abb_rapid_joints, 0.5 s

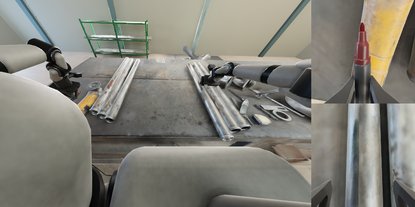R joints -70 45 -70 -63 96 32 12, 645 -335 89, 63 -4 -78, -5 -100 1, 65. L joints -65 71 -54 -77 61 77 -15, 442 518 121, 9 20 -98, 0 -98 -20, 15. Torso joints 649. Base. Camera 64 59 462, 70 -2 -72, 0 -100 2
T_ROB_R: MoveAbsJ [-70.0,45.1,-69.5,-62.7,96.3,31.7,11.6], vmax, fine, tool0;
T_ROB_R: g_MoveTo 64.9;
T_ROB_L: MoveAbsJ [-65.2,70.9,-53.7,-77.4,61.1,76.5,-15.1], vmax, fine, tool0;
T_ROB_L: g_MoveTo 14.7;
Set_torso [648.9];
Set_base [0.0,0.0,0.0];

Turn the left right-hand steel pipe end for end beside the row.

T_ROB_R: MoveAbsJ [-67.8,42.3,-72.1,-59.4,96.2,28.4,10.3], vmax, fine, tool0;
T_ROB_R: g_MoveTo 66.0;
T_ROB_L: MoveAbsJ [-63.0,66.4,-46.9,-60.1,49.0,77.6,-23.9], vmax, fine, tool0;
T_ROB_L: g_MoveTo 0.0;
